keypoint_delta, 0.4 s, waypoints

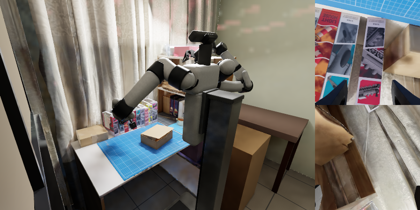R 221 96 1138, -52 62 59, -85 -40 -34, 89. L -265 514 1041, -42 76 49, -65 12 -75, 43. Camera 679, 0 34 94, 100 0 0

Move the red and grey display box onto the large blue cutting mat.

L492516516466474493481484510
